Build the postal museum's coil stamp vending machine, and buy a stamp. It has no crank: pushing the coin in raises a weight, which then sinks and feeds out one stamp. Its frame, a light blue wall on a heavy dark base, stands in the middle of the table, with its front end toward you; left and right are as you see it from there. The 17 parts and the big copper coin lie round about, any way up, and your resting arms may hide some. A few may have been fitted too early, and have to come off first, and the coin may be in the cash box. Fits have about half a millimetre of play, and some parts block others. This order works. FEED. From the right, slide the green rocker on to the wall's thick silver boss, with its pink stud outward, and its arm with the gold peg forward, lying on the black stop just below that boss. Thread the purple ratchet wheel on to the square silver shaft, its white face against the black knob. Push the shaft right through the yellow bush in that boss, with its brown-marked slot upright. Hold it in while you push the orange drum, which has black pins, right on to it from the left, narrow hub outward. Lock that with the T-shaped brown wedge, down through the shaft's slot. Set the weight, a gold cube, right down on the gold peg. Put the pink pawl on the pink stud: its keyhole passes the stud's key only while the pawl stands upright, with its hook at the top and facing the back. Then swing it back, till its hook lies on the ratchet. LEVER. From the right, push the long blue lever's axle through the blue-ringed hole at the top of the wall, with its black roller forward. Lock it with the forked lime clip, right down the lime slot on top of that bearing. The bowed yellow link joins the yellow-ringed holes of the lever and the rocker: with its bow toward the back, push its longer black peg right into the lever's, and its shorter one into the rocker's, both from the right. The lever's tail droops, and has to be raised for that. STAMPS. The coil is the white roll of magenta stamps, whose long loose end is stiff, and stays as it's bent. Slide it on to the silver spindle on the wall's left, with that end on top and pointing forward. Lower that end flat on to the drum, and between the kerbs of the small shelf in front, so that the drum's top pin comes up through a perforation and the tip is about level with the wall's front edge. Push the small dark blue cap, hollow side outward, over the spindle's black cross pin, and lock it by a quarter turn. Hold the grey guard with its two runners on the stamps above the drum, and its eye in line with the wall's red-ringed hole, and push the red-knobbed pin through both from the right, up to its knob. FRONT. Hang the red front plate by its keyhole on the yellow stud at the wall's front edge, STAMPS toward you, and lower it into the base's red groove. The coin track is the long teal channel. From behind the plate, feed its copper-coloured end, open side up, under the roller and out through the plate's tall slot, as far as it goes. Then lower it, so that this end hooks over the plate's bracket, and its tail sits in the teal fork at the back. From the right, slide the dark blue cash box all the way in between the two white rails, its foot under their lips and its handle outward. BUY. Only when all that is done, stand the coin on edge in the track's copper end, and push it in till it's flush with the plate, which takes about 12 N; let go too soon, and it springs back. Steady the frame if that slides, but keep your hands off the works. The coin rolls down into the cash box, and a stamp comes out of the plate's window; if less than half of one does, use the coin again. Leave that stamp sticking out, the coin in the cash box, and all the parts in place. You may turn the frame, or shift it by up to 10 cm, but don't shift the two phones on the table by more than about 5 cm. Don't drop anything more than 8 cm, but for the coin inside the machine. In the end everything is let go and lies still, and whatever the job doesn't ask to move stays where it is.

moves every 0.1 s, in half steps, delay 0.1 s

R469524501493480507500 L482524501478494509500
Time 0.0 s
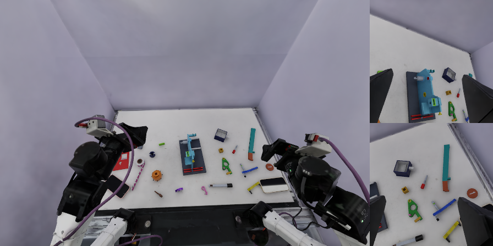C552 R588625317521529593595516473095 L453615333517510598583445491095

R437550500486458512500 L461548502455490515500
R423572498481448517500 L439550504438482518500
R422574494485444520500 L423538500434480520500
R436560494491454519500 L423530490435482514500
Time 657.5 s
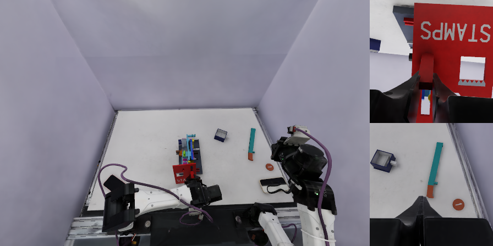C552 R596641332516536592599499484000 L511694312498584554400502492016

L525474559538504506490
L507464556530498501490
L501462545524498500490
L499466532522496500490
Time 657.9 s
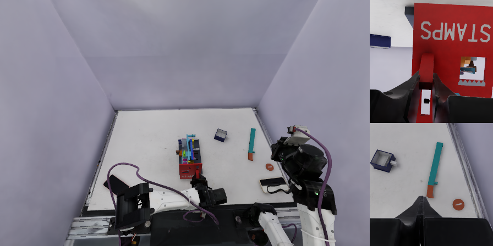C552 R596641332516536592599499484000 L517696315498578562400500497016

L498468522520498501490
L498470522520498501490
L497470522520496501490
L497472520518496501490
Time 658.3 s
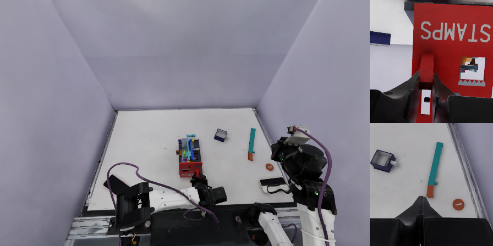C552 R596641332516536592599499484000 L517695316498577564400500497016

L497476516514496500490
L496484512510498500490
L495492507506498501490
L495496503
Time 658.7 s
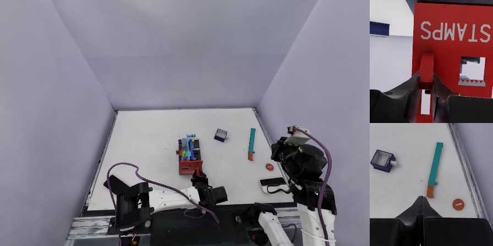C552 R596641332516536592599499484000 L517692318497573569400500496016

L496500501
hold
L496502497
L498502498
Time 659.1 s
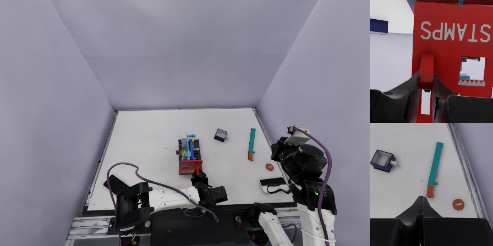C552 R596641332516536592599499484000 L517692319497572570400500496016

L498502498
L498502498
L498502498
hold
L500502502
L499502508
L498504512
L498504514
L501504508
L504504503
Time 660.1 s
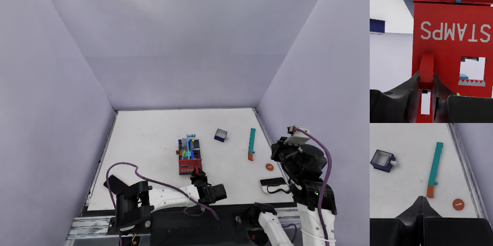C552 R596641332516536592599499484000 L516692321496572570400499495016

L506504499
L507504497
L504504499
L504504499
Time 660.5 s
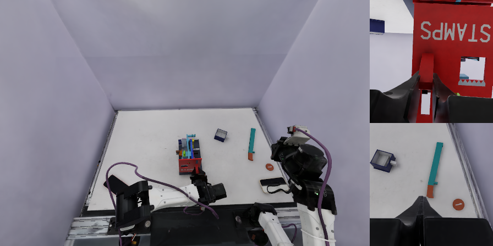C552 R596641332516536592599499484000 L516691321496572570400499495016

L502506498
L501506496
L499506496
L498506498
